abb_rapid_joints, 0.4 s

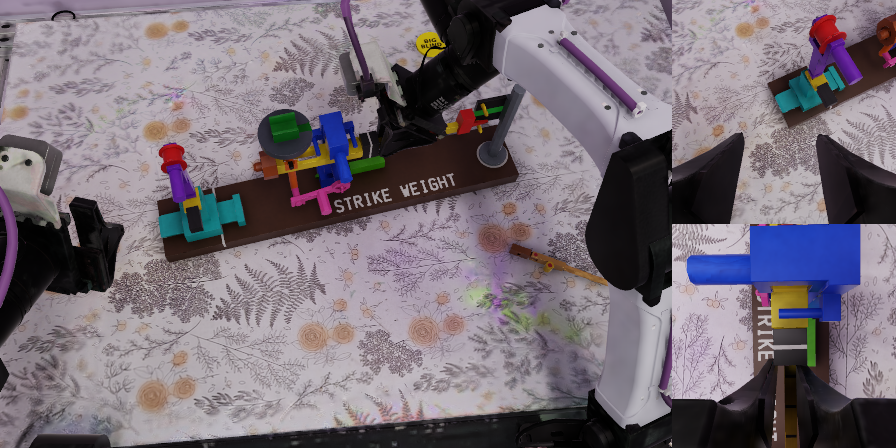R joints 19 119 106 -65 -46 -76, 378 -67 131, -11 72 -68, 99 17 2, 14. L joints -5 37 46 -36 10 5, 242 261 233, 86 -25 -44, -27 -96 0, 53. Camera -47 19 813, 42 -2 -91, -7 -100 -1
T_ROB_R: MoveAbsJ [19.4,119.3,105.7,-65.4,-46.0,-75.9], vmax, fine, tool0;
T_ROB_R: g_MoveTo 14.5;
T_ROB_L: MoveAbsJ [-5.4,37.5,46.2,-35.8,9.8,5.3], vmax, fine, tool0;
T_ROB_L: g_MoveTo 52.6;

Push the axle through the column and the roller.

T_ROB_R: MoveAbsJ [17.9,119.6,106.0,-66.8,-46.0,-78.3], vmax, fine, tool0;
T_ROB_R: g_MoveTo 14.0;
T_ROB_L: g_MoveTo 53.6;
